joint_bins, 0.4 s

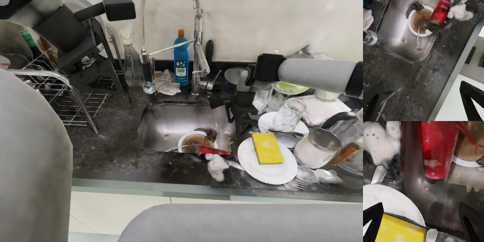R joints -60 40 -66 -97 -1 40 -80, 471 -119 73, -26 11 -96, 96 7 -25, 89. L joints -62 112 -32 -149 59 39 -49, 376 200 337, 30 -35 -89, -91 -37 -17, 89. Torso joints 699. Base. Camera 62 60 529, 69 1 -72, 0 -100 -1

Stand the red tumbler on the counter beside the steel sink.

144 92 136 184 117 101 117 253 128 128 128 128 128 128 128 252 128 128 128 128
